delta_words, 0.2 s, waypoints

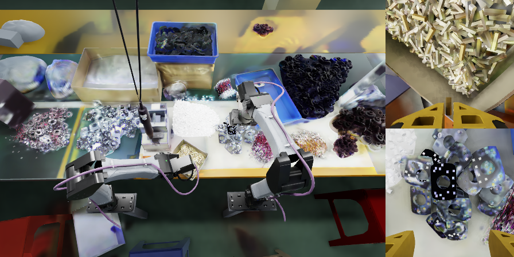R 217 786 439, 0 97 25, 100 0 2, 53. L -85 898 291, -1 87 50, -6 50 -87, 3. Camera 952, 1 89 46, 100 -1 0

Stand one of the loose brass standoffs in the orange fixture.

R right 0 open 1 L left 15 up 17 away 10 tipaway 1 cw 11 tipleft 7 close 3
